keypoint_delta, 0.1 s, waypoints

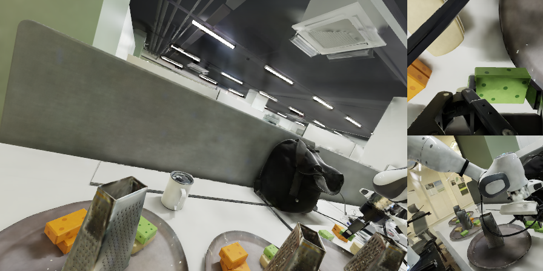R 766 275 610, -13 98 17, -83 -2 -55, 61. Camera 346, 6 16 99, 93 -36 0

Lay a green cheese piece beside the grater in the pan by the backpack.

R505491458462497480535500519
